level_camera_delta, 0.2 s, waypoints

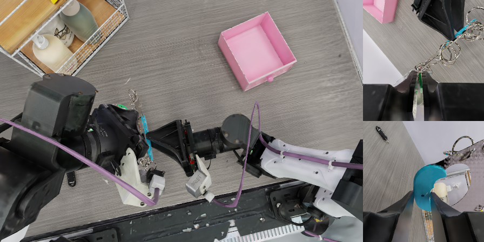R -66 603 65, -97 6 -22, -14 -91 38, 28. L -91 475 88, 53 81 25, -50 53 -68, 4. Camera 764, 0 98 18, 100 0 0

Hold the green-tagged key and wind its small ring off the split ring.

R495505504500504505472 L500502502505503511496
